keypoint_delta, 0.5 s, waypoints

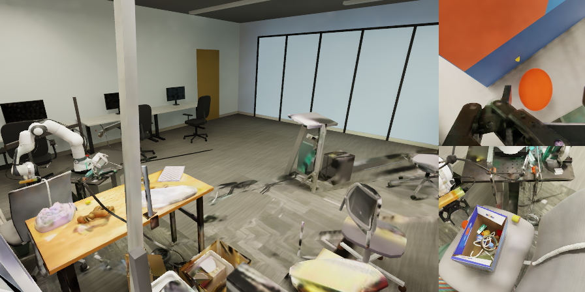R -1795 1246 1984, 23 88 -43, -88 0 -47, 81. Camera 1003, 0 34 94, 100 0 0

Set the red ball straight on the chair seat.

R493396528505500501491498496
